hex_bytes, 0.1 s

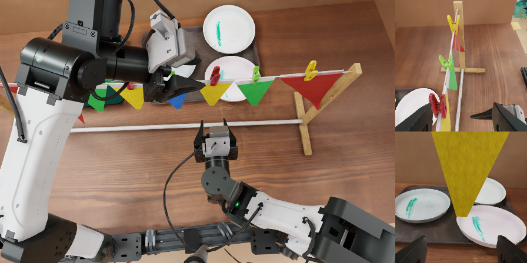R 41 664 241, -5 10 99, 100 -7 6, 53. L -4 438 257, 88 46 13, 12 4 -99, 47. Camera 853, 0 95 32, 100 0 0

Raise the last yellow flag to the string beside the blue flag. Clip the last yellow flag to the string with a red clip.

8097FE7CE8007C17F56F57CF8727B68588297D27F7
